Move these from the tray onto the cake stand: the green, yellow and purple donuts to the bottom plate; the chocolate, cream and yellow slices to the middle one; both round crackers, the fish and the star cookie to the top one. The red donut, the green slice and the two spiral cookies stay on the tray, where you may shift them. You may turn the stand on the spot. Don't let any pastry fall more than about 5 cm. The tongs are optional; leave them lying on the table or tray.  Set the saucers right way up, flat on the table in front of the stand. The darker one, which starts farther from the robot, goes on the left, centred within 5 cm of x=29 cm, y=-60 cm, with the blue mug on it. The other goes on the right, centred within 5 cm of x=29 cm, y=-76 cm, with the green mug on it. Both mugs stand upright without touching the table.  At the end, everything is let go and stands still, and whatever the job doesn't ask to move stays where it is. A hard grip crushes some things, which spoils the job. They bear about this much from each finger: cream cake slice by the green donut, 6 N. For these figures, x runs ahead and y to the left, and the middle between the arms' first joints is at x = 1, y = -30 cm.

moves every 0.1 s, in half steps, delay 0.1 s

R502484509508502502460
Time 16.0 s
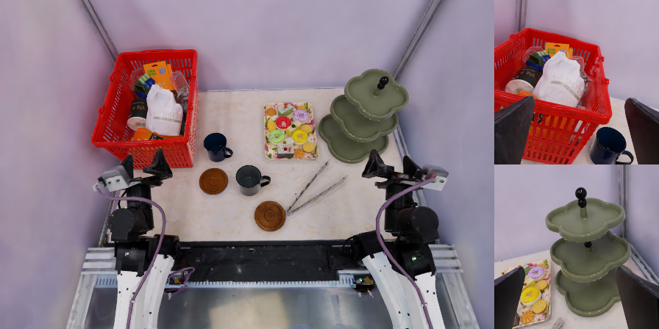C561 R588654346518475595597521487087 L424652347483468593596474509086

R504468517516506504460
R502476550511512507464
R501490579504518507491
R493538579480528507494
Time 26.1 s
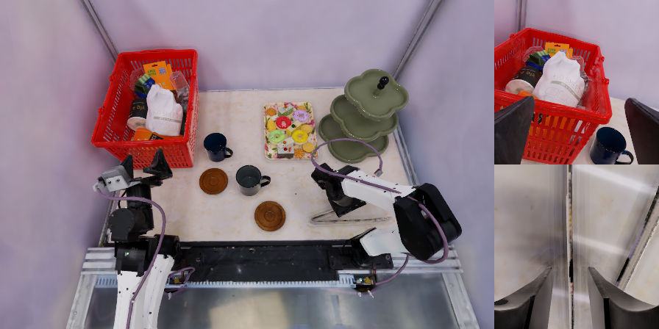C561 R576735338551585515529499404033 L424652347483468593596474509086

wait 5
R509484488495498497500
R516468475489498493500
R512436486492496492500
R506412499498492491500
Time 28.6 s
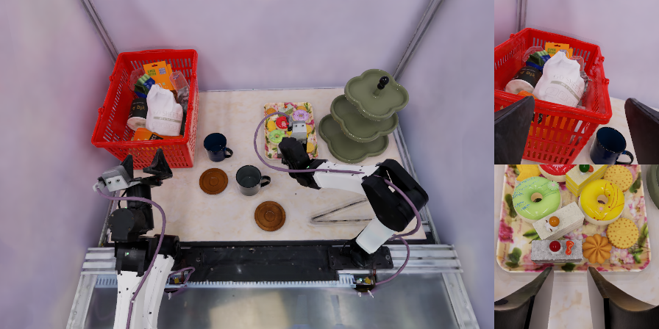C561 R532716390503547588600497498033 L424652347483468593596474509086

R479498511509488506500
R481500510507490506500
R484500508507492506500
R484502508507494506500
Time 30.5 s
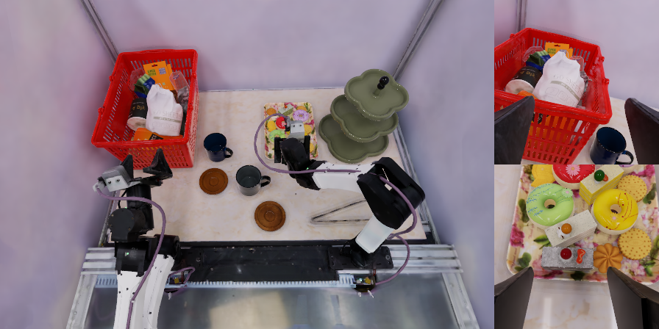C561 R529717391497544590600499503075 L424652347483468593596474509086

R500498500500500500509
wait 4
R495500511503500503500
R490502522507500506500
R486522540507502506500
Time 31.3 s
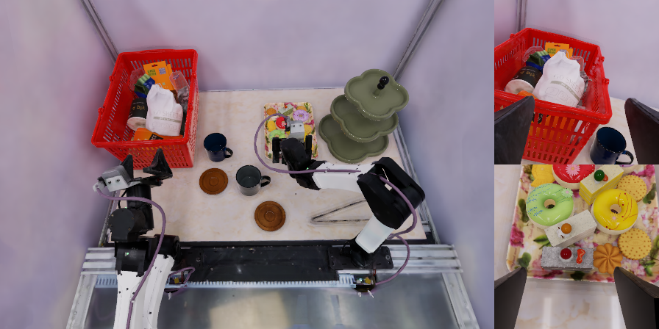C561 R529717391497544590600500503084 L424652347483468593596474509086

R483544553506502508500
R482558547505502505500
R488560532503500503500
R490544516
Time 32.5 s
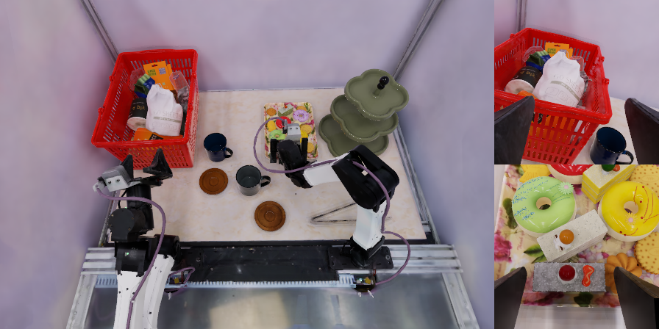C561 R528730398499544590600501501084 L424652347483468593596474509086

R500508498
R503506497
R503502497
R503502497
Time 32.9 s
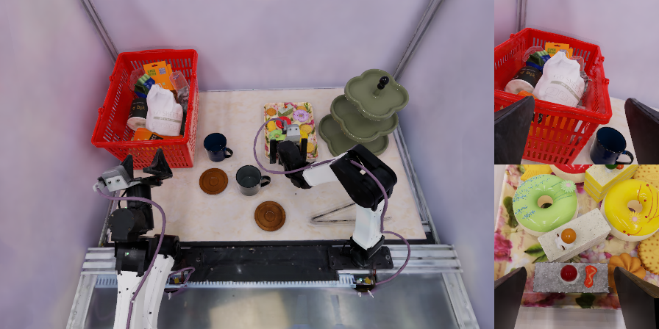C561 R528731398498544590600501501084 L424652347483468593596474509086

hold
hold
hold
R500498500500500500475
R500498500500500500475
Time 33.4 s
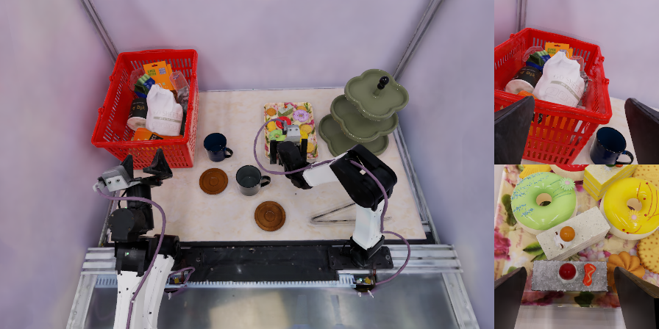C561 R528731398499544590600500502078 L424652347483468593596474509086

R500498500500500500481
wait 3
R500498500500500500506
hold
R504494493497500497500
R510492486492500492500
R509460480490500491500
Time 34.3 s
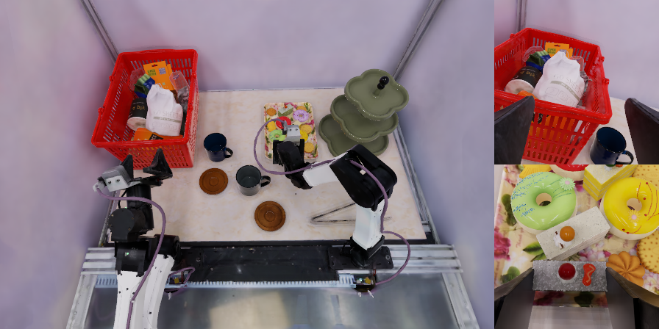C561 R528731398499544590600500502063 L424652347483468593596474509086

R508430477488500491500
R503394480495494495500
R498372485500490498500
R524376479508480502500
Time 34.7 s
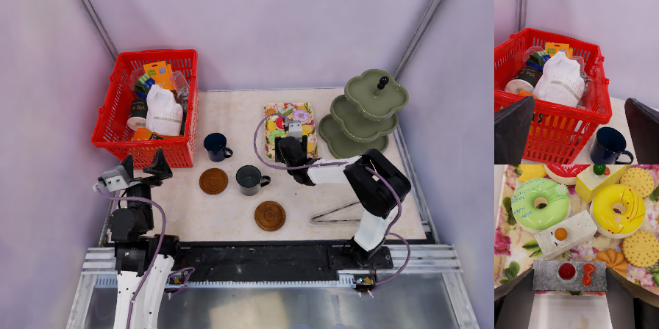C561 R530719395499547589600498503063 L424652347483468593596474509086

R548388471510472502500
R584406461510466502500
R607424452508464500500
R607432450510458500500
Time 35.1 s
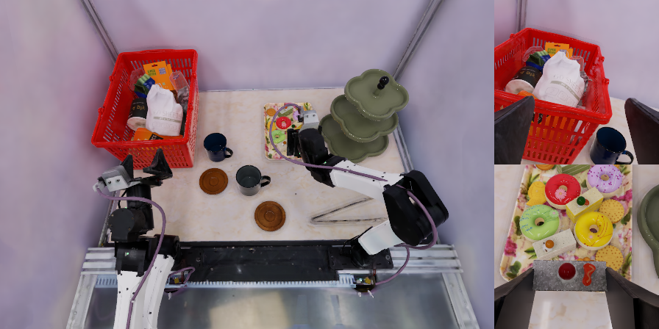C561 R543702391489540591599501512062 L424652347483468593596474509086

R599434450512454503500
R597434456517450504500
R594434461521448507500
R598442470524448504500
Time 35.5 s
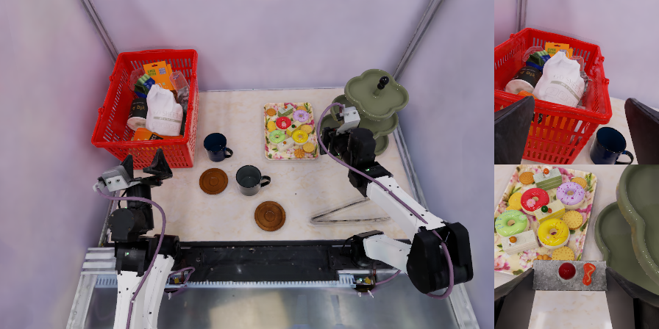C561 R566689387478529593597502522062 L424652347483468593596474509086

R596448476526446504500
R604466488524446502500
R613472503529448501500
R617482520527452500500
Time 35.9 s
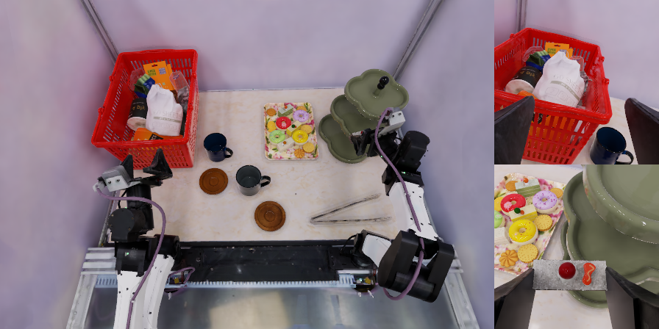C561 R591687385468522592595504532062 L424652347483468593596474509086

R620484531529458501500
R601486533525464500500
R587492532521470499500
R556490524515478498500
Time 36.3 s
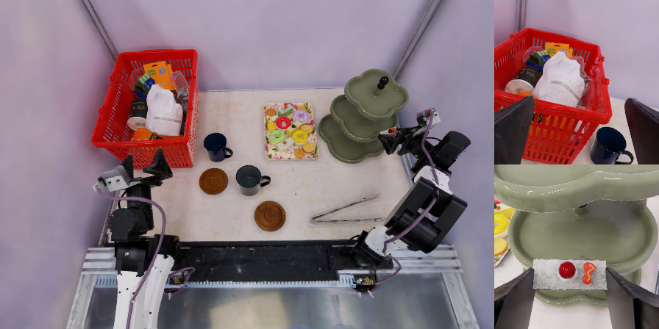C561 R613690390459514590591507540062 L424652347483468593596474509086

R540490520511484498500
R516488512507488498500
R504486507507490498500
R499488504504492499500
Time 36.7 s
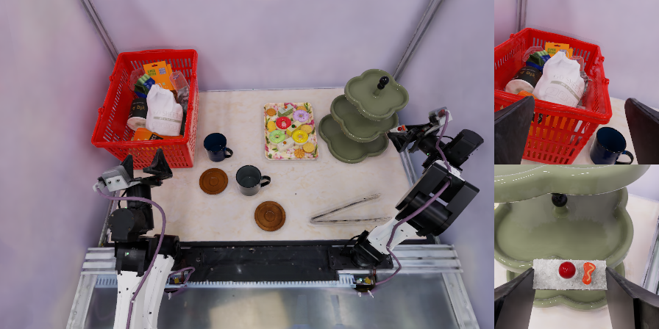C561 R618691392456512589590505544062 L424652347483468593596474509086

R497490503504494499500
R499490504
R499492504
R499494504
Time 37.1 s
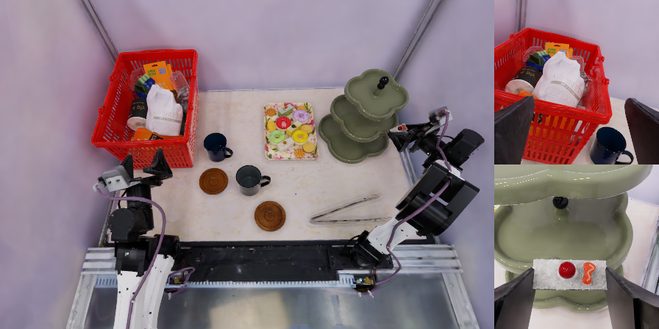C561 R618690392454511588589503545062 L424652347483468593596474509086

R499496504
hold
hold
hold
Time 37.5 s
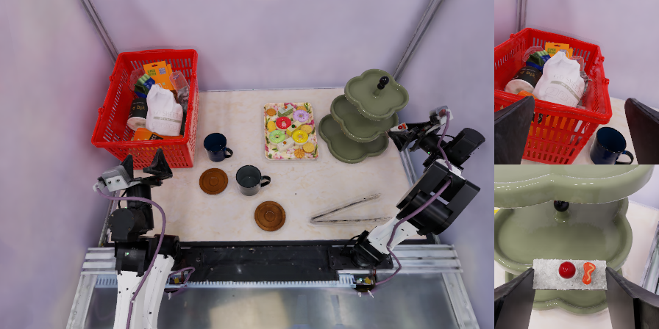C561 R618689392453510588588502547062 L424652347483468593596474509086

hold
R501500515498504501500
R499498529500506500500
R489500555500506498500
R479504575502508499500
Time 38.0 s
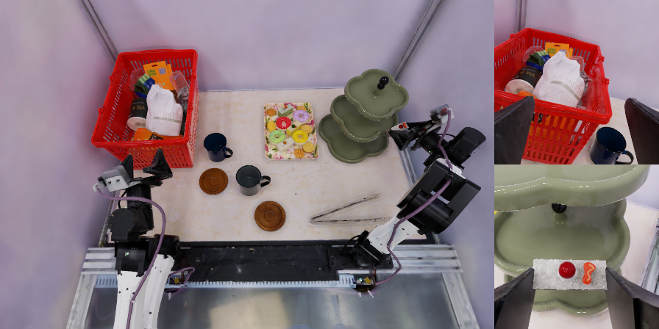C561 R618689395454510588589503546062 L424652347483468593596474509086

R473518576500504498500
R476528564502504499500
R490534539500506500500
R495534521498506500500
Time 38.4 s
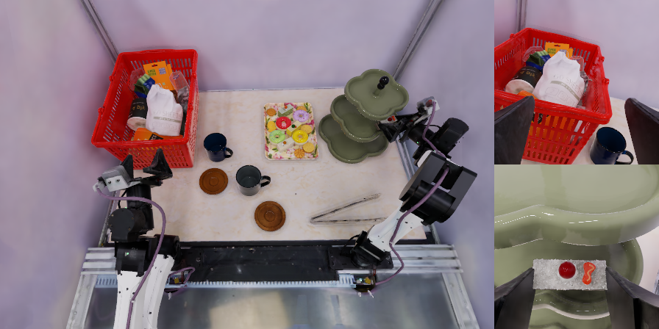C561 R612693404451510586587504549062 L424652347483468593596474509086

R500522510
R499514506
R499510504
R500512502
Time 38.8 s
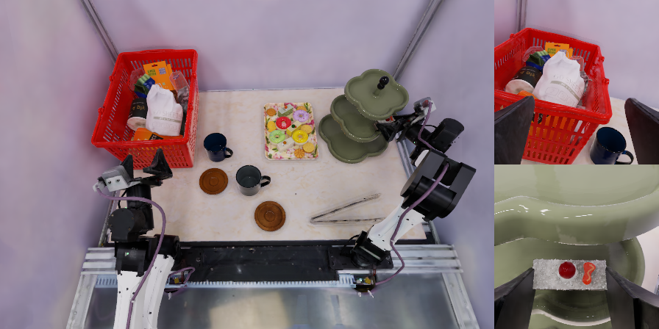C561 R613694405452510587587503548062 L424652347483468593596474509086

R500512502
R498512500
R496512499
R496508499
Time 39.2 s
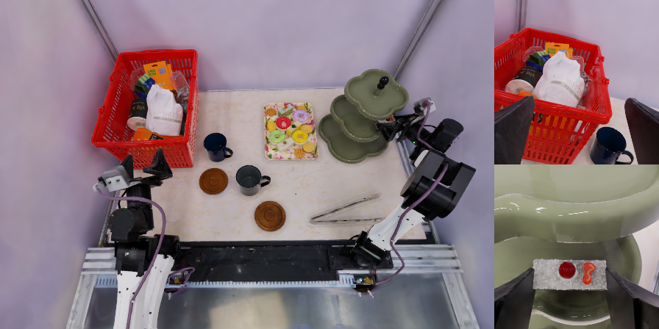C561 R613696405454510588589504546062 L424652347483468593596474509086

hold
hold
hold
R498500500500498500519
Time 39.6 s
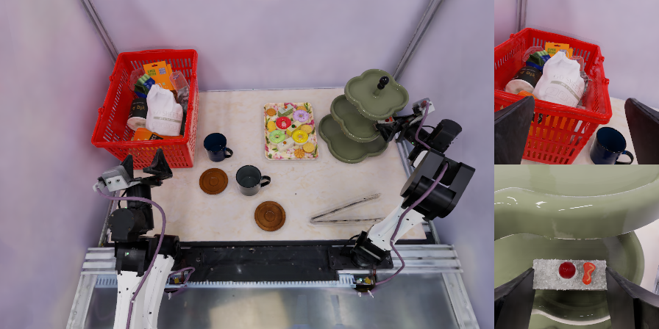C561 R613696405454511588589504546062 L424652347483468593596474509086

R498500500500498500519
R498500500500498500515
hold
hold
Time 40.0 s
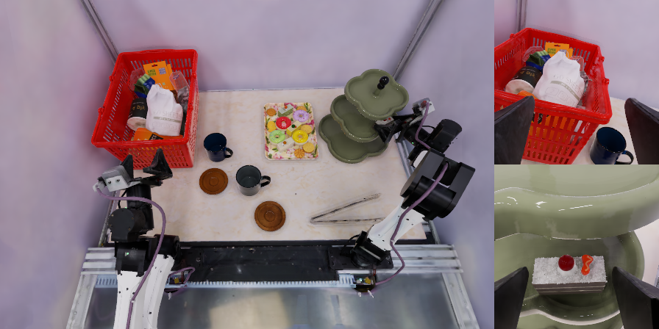C561 R613696405454511588589504546080 L424652347483468593596474509086

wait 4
R500496484498496501500
R499494469497492503500
R516488434497492503500
R530478404498494501500
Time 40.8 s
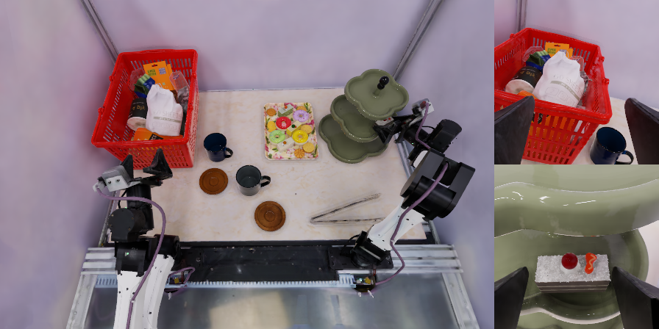C561 R612697404451512587587505548080 L424652347483468593596474509086

R535474391496508499500
R521470396497516495500
R465492415488526497500
R426510430482534498500
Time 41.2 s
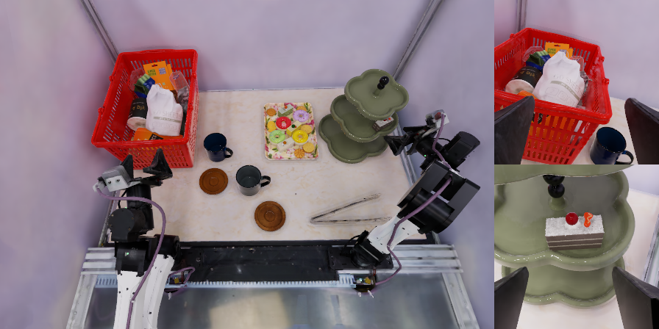C561 R617694389458514590591504542080 L424652347483468593596474509086

R394524439476544496500
R379524450477548494500
R368522474479542493500
R373526496481538493500
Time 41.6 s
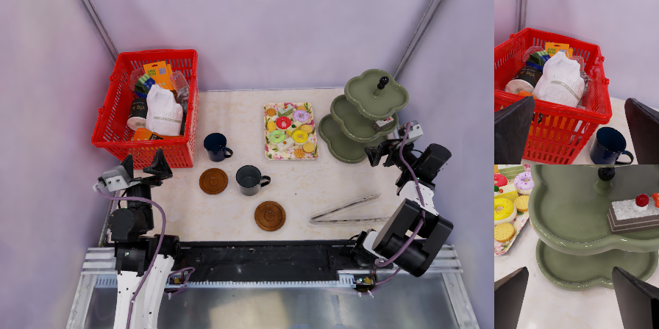C561 R593696380470522593595501531080 L424652347483468593596474509086

R372536526481526495500
R371546547478518497500
R375556564476510496500
R377548583479502495500
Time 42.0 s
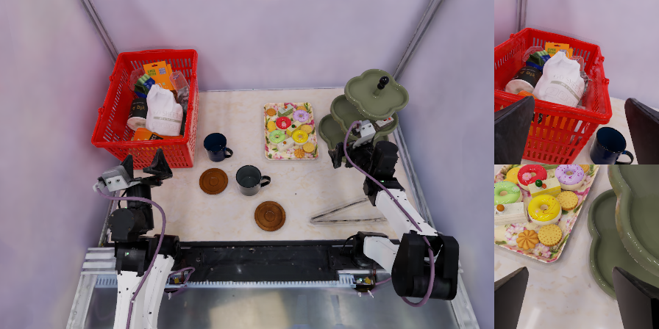C561 R564706382466538586593501536080 L424652347483468593596474509086

R381528600483500494500
R379516608487496493500
R377514606485494492500
R378524596482492491500
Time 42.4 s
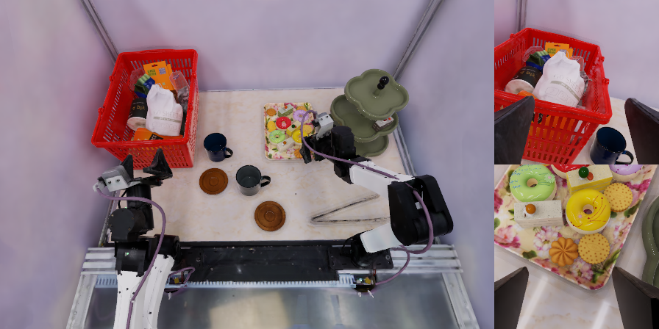C561 R542715396461551577589501545080 L424652347483468593596474509086

R395524583482494491500
R412520573482496491500
R441504557489500495500
R459490548496504499500
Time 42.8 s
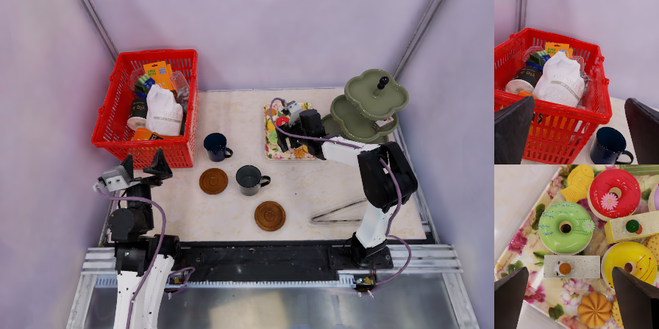C561 R525720408458560568586501552080 L424652347483468593596474509086

R483484529500506502500
R496484517501508502500
R501484513501508502500
R501484513501508502500
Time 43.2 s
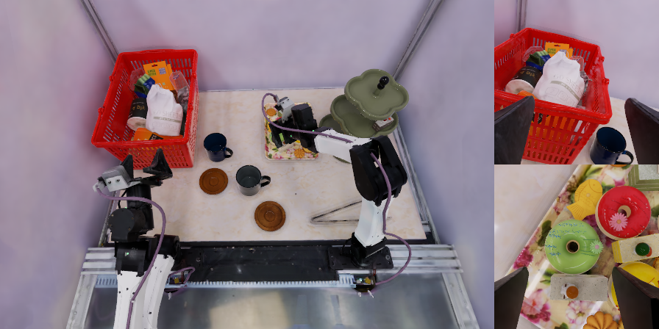C561 R523720410459561568585500552080 L424652347483468593596474509086

R501484515503508503500
R499482514503506503500
R499482514503506503500
R500488510
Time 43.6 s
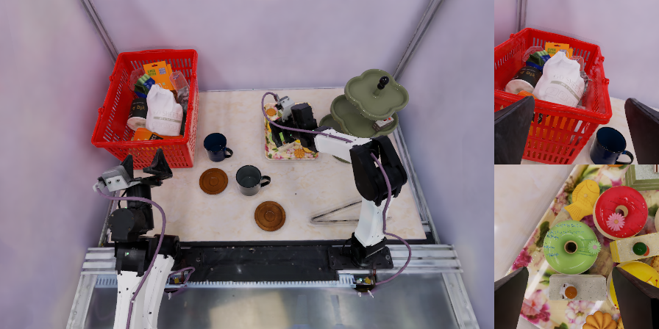C561 R523719411460560569586501550080 L424652347483468593596474509086

R501494504
hold
hold
hold
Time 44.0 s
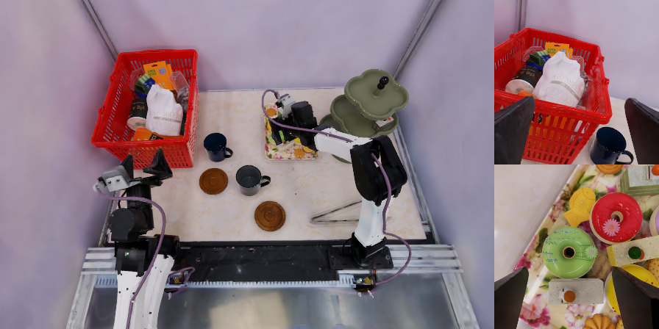C561 R523718412460560570587501549080 L424652347483468593596474509086

R495512503498498500500
R492522508496496499500
R483542520495494497500
R476556531495494497500
R479560528497494497500
R483556519498494500500
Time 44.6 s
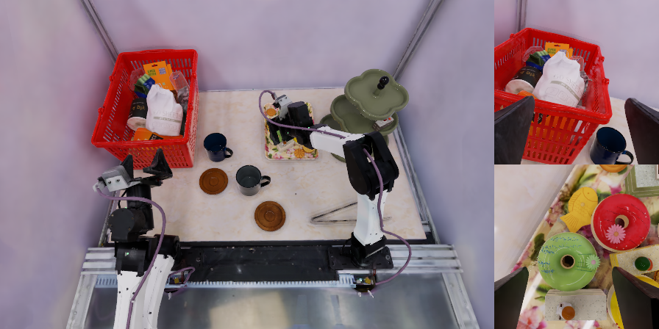C561 R521727416462564567587501549080 L424652347483468593596474509086

R490540508
R490524506504494501500
R492506506506494501500
R493502504506494501500
